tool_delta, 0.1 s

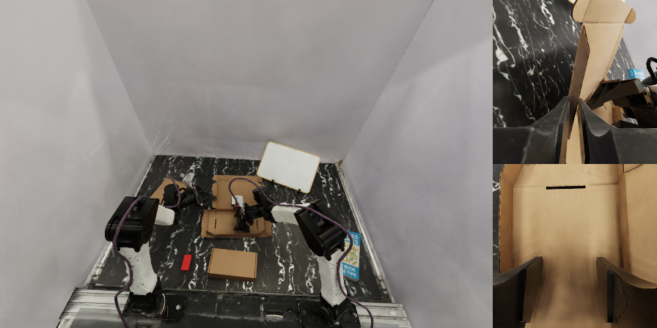R -24 861 440, -87 50 1, 1 0 100, 64. L -133 792 526, 77 17 61, 51 -74 -43, 8. Camera 887, 2 73 68, 100 -3 0

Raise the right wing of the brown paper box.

R486499503499495503500 L502496492501500500508
